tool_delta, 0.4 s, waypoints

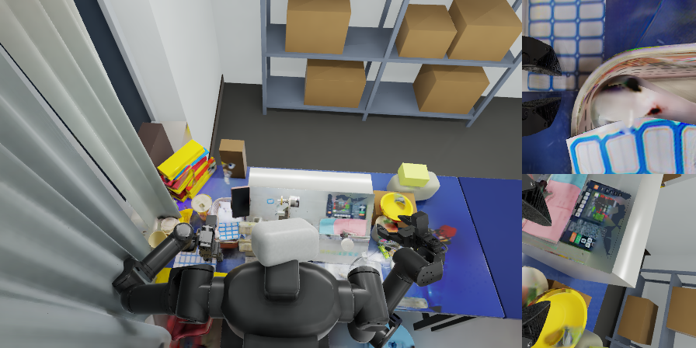R 490 1157 554, -27 57 78, 94 -3 35, 92. L -242 1381 463, 0 100 0, 100 0 -5, 27. Camera 1398, -2 83 56, 100 2 0

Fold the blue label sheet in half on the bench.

L501499500500500500473
